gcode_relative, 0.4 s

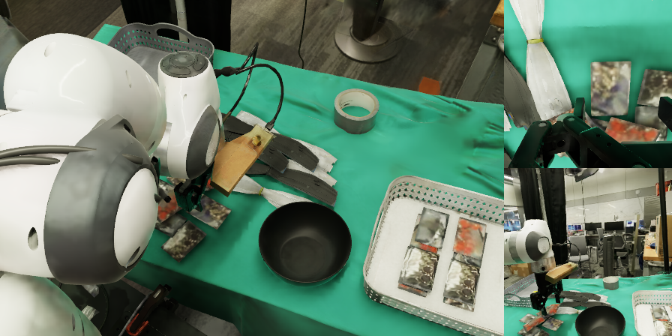R 397 149 75, 2 -5 -100, -100 -4 -2, 70. Camera 10 -227 961, 45 32 -83, 58 -82 0

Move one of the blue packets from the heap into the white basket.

G91 G1 X5.8 Y-5.8 Z-38.1 A-0.1 B1.7 C-0.1 S69.7
